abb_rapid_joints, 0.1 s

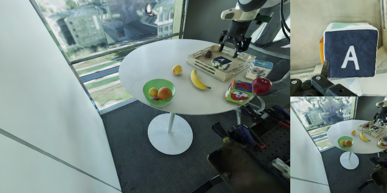R joints 8 7 -20 -132 3 137 -100, 511 -105 123, -1 -1 -100, -100 6 1, 88. Camera 153 539 448, 65 -26 -71, -44 -90 -8
MoveAbsJ [8.3,6.5,-19.7,-131.7,2.5,137.3,-99.6], vmax, fine, tool0;
g_MoveTo 88.2;

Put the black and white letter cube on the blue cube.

MoveAbsJ [8.0,7.4,-19.5,-130.4,4.4,137.1,-101.7], vmax, fine, tool0;
